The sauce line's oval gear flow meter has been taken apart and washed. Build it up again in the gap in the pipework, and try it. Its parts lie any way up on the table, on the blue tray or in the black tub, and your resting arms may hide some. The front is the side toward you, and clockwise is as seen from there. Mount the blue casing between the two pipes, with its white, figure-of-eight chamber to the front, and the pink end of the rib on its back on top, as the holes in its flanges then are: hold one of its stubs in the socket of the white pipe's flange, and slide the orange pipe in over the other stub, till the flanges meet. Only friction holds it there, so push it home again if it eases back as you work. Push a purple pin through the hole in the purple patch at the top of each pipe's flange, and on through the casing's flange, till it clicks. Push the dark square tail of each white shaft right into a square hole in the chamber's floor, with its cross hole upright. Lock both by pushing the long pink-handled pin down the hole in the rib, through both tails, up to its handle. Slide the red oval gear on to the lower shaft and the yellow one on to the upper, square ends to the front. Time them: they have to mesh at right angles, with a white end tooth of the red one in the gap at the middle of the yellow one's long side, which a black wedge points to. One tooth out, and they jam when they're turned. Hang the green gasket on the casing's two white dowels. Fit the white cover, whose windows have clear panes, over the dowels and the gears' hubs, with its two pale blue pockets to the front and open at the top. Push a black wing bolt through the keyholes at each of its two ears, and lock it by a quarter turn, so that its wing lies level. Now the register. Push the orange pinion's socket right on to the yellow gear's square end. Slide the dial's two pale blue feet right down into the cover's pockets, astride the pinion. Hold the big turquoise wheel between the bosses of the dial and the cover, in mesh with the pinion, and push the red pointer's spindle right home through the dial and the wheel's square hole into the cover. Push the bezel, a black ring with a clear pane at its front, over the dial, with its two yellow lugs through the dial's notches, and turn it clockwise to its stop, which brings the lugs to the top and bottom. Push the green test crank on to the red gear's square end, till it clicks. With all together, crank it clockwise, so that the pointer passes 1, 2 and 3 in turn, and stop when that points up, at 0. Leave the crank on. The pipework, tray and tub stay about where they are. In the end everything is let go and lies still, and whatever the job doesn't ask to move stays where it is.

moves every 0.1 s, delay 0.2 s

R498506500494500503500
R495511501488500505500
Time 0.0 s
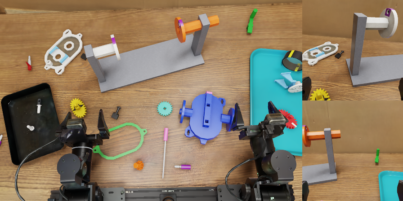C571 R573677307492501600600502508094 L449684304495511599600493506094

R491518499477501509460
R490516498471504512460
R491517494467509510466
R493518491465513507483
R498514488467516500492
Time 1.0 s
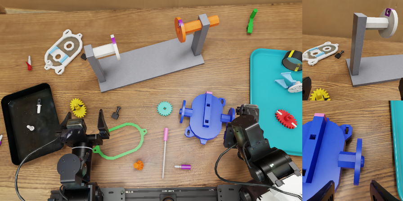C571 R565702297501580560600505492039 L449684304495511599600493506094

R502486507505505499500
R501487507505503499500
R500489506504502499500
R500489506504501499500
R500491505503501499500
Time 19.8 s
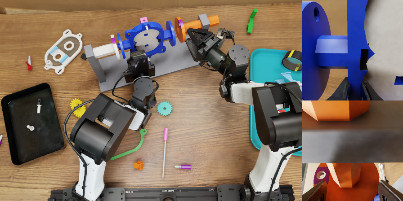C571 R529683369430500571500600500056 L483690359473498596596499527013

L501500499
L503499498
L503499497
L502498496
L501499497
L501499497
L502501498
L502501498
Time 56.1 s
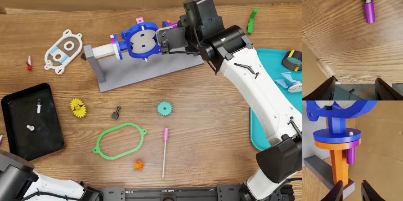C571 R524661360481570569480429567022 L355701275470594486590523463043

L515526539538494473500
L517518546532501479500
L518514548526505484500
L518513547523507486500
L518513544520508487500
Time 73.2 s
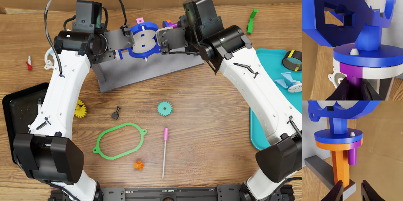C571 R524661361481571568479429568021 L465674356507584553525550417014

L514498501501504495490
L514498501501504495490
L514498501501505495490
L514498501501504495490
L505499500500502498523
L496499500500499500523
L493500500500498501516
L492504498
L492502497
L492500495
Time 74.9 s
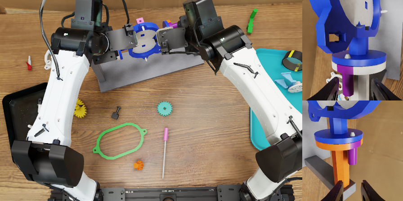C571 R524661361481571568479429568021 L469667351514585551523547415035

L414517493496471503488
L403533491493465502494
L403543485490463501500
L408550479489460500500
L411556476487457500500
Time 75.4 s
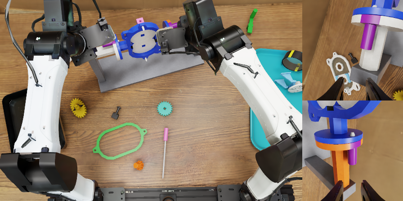C571 R524661361481571568479429568021 L451666350506584553544546423024

L414565469485453499500
L414569466483450499500
L415574458482448499500
L417573452482447500500
L422569444483448501500
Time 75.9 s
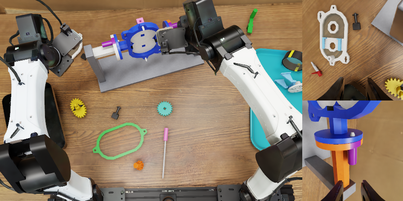C571 R524661361481571568479429568021 L426683346493589545579532448024

L425565440484448502500
L437554443485456503500
L449545447486464504500
L463531457488476505500
L471522463489484506500
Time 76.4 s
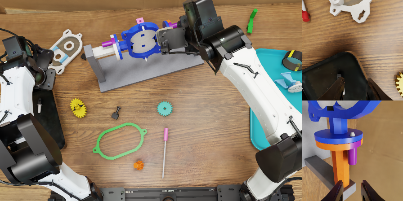C571 R524661361481571568479429568021 L405703335482595527598520493024

L475517467489488507500
L476517468489490507500
L477517468489491507500
L477517468489492507500
L479513473490493506500
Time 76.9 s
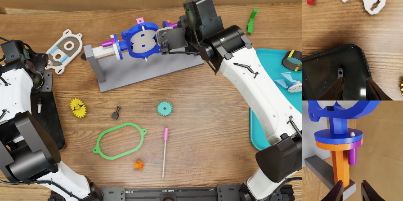C571 R524661361481571568479429568021 L402706333480595523598519504024

L484507482493495506500
L490503489495497505500
L495501493496499504500
L497500496498499502500
L499500497
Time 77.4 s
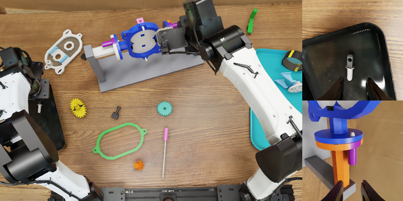C571 R524661361481571568479429568021 L398710326475596515597524508024

hold
hold
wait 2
L499504501500501496500
L498507501500502493500
L494513503500504487515
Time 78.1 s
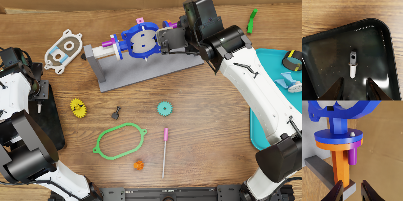C571 R524661361481571568479429568021 L397710325473596512596526509024

L491514508502507482515
L490515514504508482508
L492514517506509485500
L498509518506509489500
L500506518507508493500
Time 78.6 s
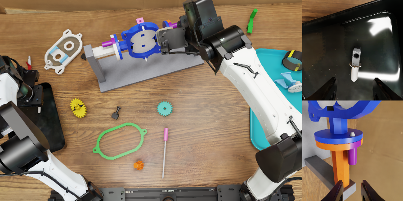C571 R524661361481571568479429568021 L393719322490599507599509509039

L500504518507506496500
L499504516506505498500
L498504516506504499500
L498504514505503499500
L499502512505503499500
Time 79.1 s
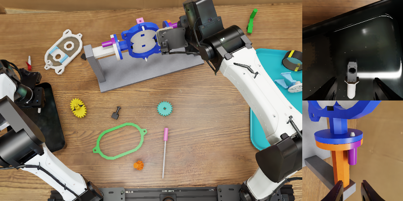C571 R524661361481571568479429568021 L393725323499600508600501504039

L500502512504503499500
L501503512504504499500
L502505512504504499500
L502503512504504499500
L503500510504504499500
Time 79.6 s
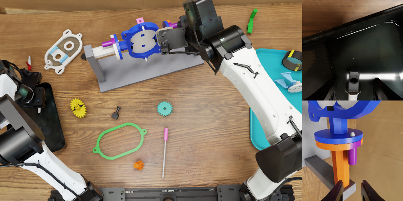C571 R524661361481571568479429568021 L393727324499600509600500504039

L503500510503504499500
L503499509503504499500
L503499509503503499500
L503499509504503499500
L502499508503503499500
L502499505502502499500
L501499504
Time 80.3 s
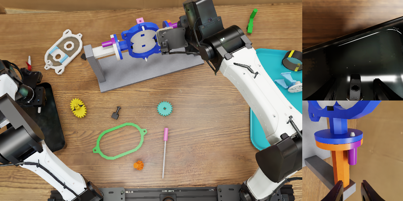C571 R524661361481571568479429568021 L392728326499599511600500503039

L500499503
L500499503
L500499503
L500499503
L499499502
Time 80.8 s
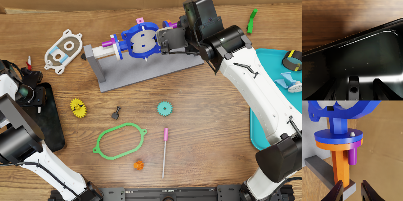C571 R524661361481571568479429568021 L393728326500599511600500502039

L499499501
hold
hold
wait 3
R491502494501501502500 L499499501500500501460
R482504488502502503500 L499499501500500501460
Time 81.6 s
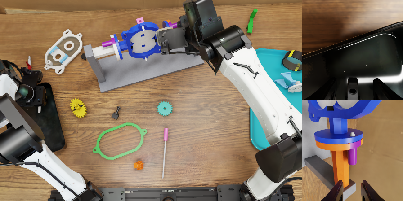C571 R524661361481571568479429568021 L393728326501599512600499502039

R467507473504503507519 L499499500500500501485
R452503459506504511519 L499499500500500501491
R449501446507506515510 L499495500500500501491
R453502443507509517500 L499492499499500501491
R462506440506511519500 L501479499
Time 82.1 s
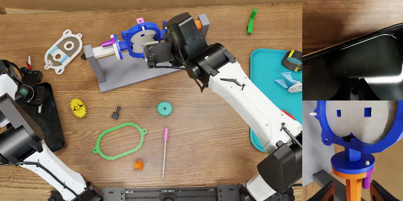C571 R511667352476568569483427566039 L393728327501599512600499502010

R468508438505512520500 L503468499500500500491
R477510435504511522500 L519459500502499498491
R482509434504511525500 L534450504504498497491
R491510432502511527500 L556447506506496494491
R496511431501510528500 L571451505507494490491
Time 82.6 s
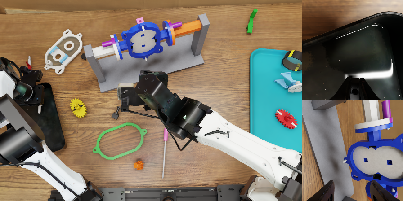C571 R493673324463556574504421561040 L396722325504600508600496501010

R503512436499510529500 L582461494504492486491
R506513440499511531500 L586469483500491483491
R499512462501514531500 L585472475498490482491
R491512481503517531500 L583472471497489482491
R487518500504521528500 L583474470496488482491
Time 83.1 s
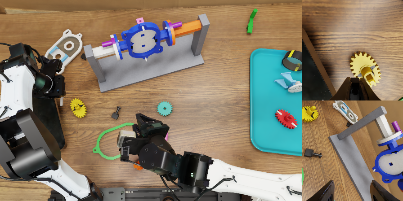C571 R487680294448538576534428560040 L424707326515598513599485503010

R487530507504522523500 L583478471495486482491
R494537508504523521500 L584486476493483482491
R500539505503523520500 L584491480492480483491
R504534499502518516500 L568495484492480486491
R500500500500500500500 L500500500500500500491
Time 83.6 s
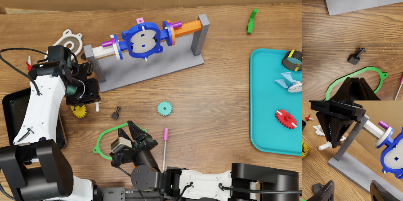C571 R479687294455512589573448544040 L457699318532594511594467512010

R500500500500500500500 L500500500500500500491
R498488497 L498500502
R499487499501499504500 L508499497
R499490499 L504499497
R500492499 L502499497
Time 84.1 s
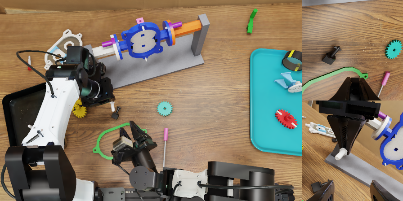C571 R479691295459510591577450540040 L466699318536593511591463517010

R500492499 L502499497
R500492499 L502499497
R500492498 L501499497
R500493499 L501499497
R500496499 L501499497
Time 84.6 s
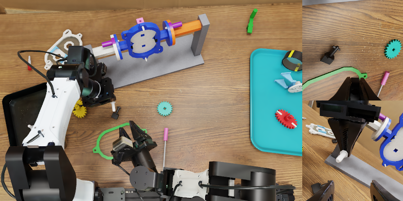C571 R479690295459510591577451540040 L467699318536593511591463517010

L501499497
L500499498
L500500498
hold
hold
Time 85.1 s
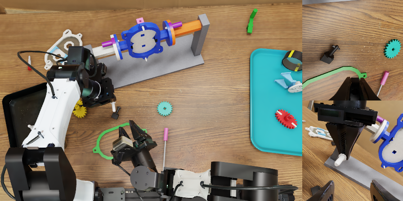C571 R479689295458509591578452540040 L467698318536593511591463517010

hold
hold
R507500505498500501500
R514500511497500503500
R528499515492498508500
R538500519488496513500
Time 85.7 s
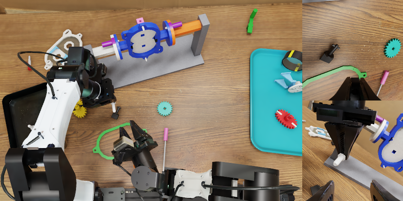C571 R480689295458509590578452540040 L467698318536593511591463517010

R544501510484491520500 L508499497498497500491
R542504500482486524500 L516499494495494499491
R530511497486488517500 L533498489489488499491
R516514498491492511500 L545498484484482498491
R503513499495495505500 L550497491483476501491
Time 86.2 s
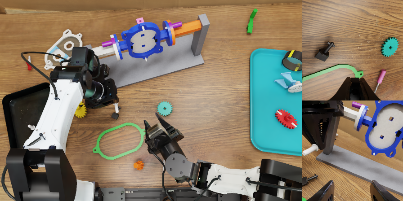C571 R500688300452513587582472550040 L471698317537593510590462520010

R501512500496497501500 L548496502483471504491
R499511502497499500500 L536497515487473507491
R500510502497500499500 L523502521491476508491
R501510503497500499500 L508504517494483508491
R501510503497500498500 L500503512496489506491
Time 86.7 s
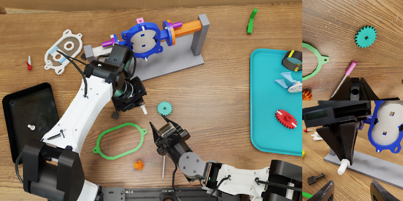C571 R502688299445512583581482556040 L492696314536593502583467545010

R501510502498500498500 L497503509498494505491
R500508501 L497503507499496504491
R500504501 L498503507499498504491
L498503507500499504491
R500497500 L498503506500499503491
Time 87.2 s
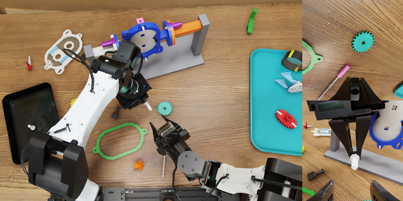C571 R502691300445515583580481556040 L493696316533594502579471555010

R500498500 L499502503
R500498500
hold
hold
hold
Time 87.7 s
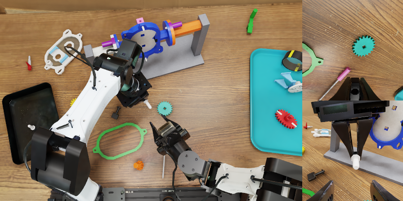C571 R502691300445514583581482556040 L493697318530595502579474556010

hold
R498500504500500499500
R496501509501500497500
R492502517501500496500
R488501520502499496500
R485497519503499497500
R485496516503498498500
R485494514503498499500
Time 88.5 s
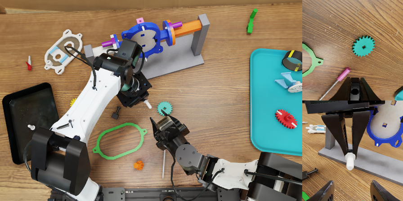C571 R502694305448517584581479555040 L493697318530595502579474556010

R487494512
R488494510
R489495510
R490494508
R490494508
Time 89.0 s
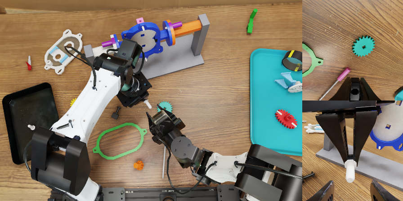C571 R499694309447517583580478556040 L493697318530595502579474556010

R490494509
R491493508
R492493506
R493493504
R494494504
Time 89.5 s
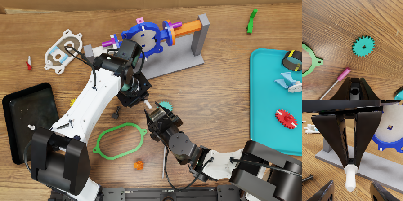C571 R498695311447517583580478556040 L493697318530595502579474556010

R495494504
R495494504
R496495503
R497497502
hold
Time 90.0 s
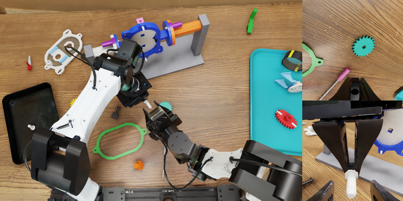C571 R497693312446516583580477556040 L493697318530595502579474556010

hold
hold
hold
R500501500499500500460
R500501500499500500460
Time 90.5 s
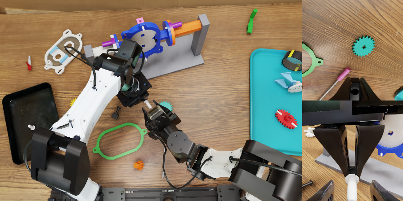C571 R496693312446515583580477556040 L493697318530595502579474556010

R500501500500500500485
R500501500500500500492
R501501500500500500492
R500501500500500500492
R500501500
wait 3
L500499500500501500515
L501499499500501500515
L501499500500501500512
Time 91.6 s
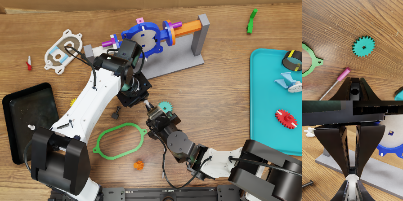C571 R496693312446515583580477556010 L493697318530595502579474556011

R501498499
R501498499 L499497501
R501498499 L497495501
R501498499 L495489501
L493484502
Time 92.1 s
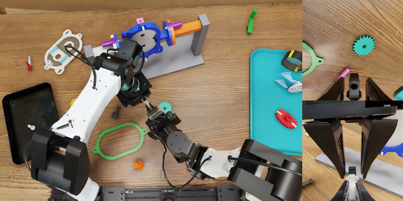C571 R496693312446516583580477556010 L493697318530595501579475556024

R501498499 L491476502
R501498499 L489470503
L489472504503499498500
L490475505503499498500
R500496509500503502492 L493483502503499498500
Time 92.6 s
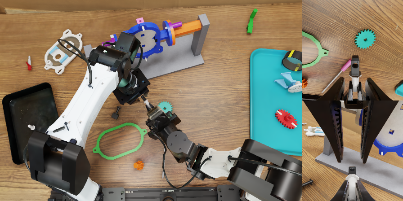C571 R496693312446516583579477556009 L491690316529596498580477556024

R499494518500506504492 L496488503503499498500
R497490539501512510492 L485494504501493499500
R495489556502517514492 L474495507500487500500
R501494568502522516492 L452498510498475502516
R506496571502524518492 L436501510496465504516
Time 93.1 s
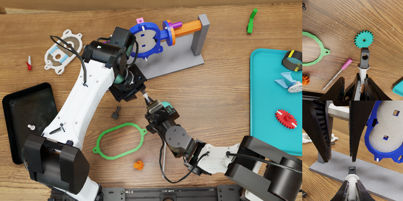C571 R495690319450511586584481551009 L488686318529596500578477558024

R508498565502521516492 L424504505493457506507
R508501558501518514492 L419506498491454507500
R505503541500511509492 L419509492491452507500
R501504528500507506492 L419511490492452507500
R500506515499504503492 L419513487493452507500
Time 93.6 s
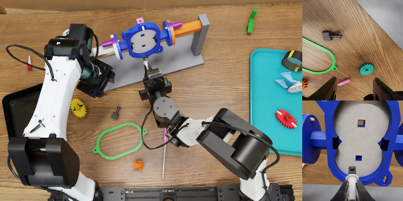C571 R495687345472499596596497528009 L461687323523597505544485588039

R499509508499503501492 L419515485493452506500
R500510506 L420518480493452506500
R500510505 L421521476492452505500
R500509505 L424524469491453505500
R501509505 L426527463491453504500
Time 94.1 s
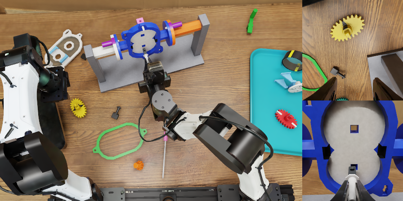C571 R495686349475497597597500525009 L428691320511599509485493599039

R501508504 L431526457491454503500
R501504502 L435525453491454503500
L451522458492462502500
L465519464493470501500
L483514476494482500500
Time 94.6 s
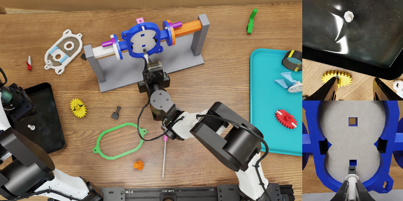C571 R495688350477498597597500523009 L398697307501600506432497574039

L492512484496489500500
L498510489497494499500
L499510490497495499500
L500509490497496499500
L500509490497496499500
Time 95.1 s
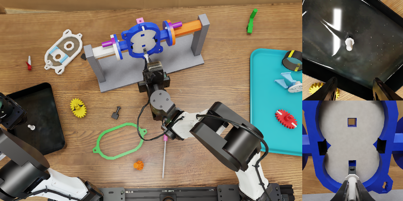C571 R496688350477498597597500523009 L392699302499600503421498561039

L499507491497497499500
L499504495
L500503497
L501502499
hold
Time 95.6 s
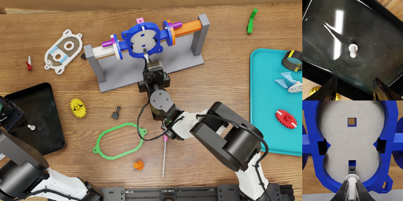C571 R496688350477498597597500523009 L391701300500600500419500558039

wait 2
R500500502
R499500503
R499500505500499501492
R498500507
R497501506500497501492
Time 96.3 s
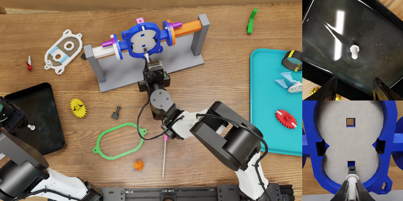C571 R496688351478498597597500522009 L392702300500600500419500558039

R496501505
R495501502500497500492
R495500500
R496500499
R496500499
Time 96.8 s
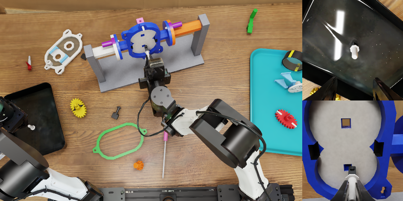C571 R496688353478497598598501522009 L392702300500600499419501558039

R496500499
R496500499
R496500499
R497501499
R498500499
hold
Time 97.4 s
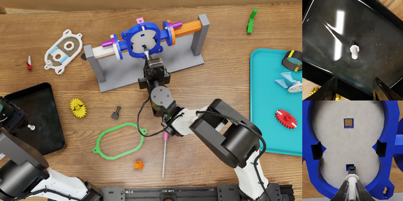C571 R496688353477497597597501523009 L392702300500600499419501558039

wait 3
R498499500500499500492
R499499501500498500492
R499499502
R500499504500496500492
R501499507500495500492
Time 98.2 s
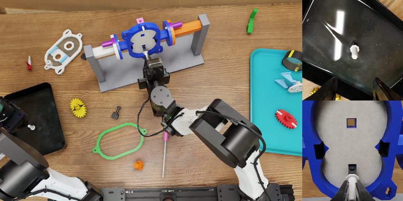C571 R495688353475497597597501525009 L392702300500600499419501558039

R501499507500495500492
R499499505500495500492
R499500503500497500492
hold
hold
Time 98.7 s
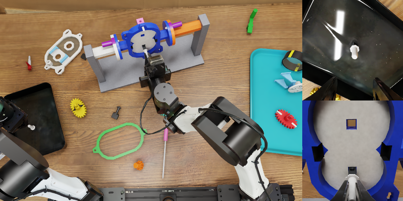C571 R495688355470497595595501530009 L392702300500600499419501558039

hold
R498500501500499501492
R497500501500500502492
R497500506500502503492
R499500509500503504492
R500500508500503503492
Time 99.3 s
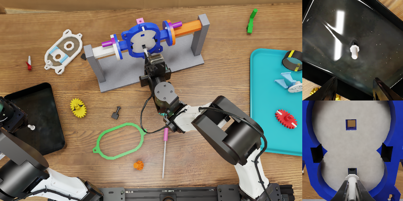C571 R495688356470497595595502530009 L392702300500600499419501558039

R501500507
R500499507
R500499509
R500499507
R501498506
